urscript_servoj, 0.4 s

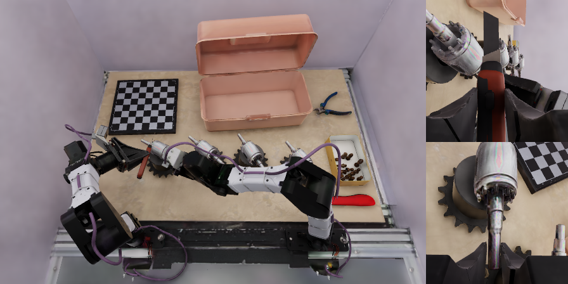R joints 68 109 66 13 16 -16, 244 149 96, 56 67 -49, 83 -43 35, 16. L joints 36 69 36 -34 73 -13, 242 274 160, 65 -71 -28, 4 -33 94, 31. Camera -145 12 977, 47 3 -88, 2 -100 -3
servoj([1.1879, 1.9006, 1.1480, 0.2353, 0.2711, -0.2821]) # right
rq_move(209) # right
servoj([0.6280, 1.1980, 0.6281, -0.5890, 1.2682, -0.2224]) # left
rq_move(166) # left

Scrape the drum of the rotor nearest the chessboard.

rq_move(255) # right
servoj([0.6376, 1.2411, 0.6200, -0.5619, 1.2704, -0.2428]) # left
rq_move(255) # left
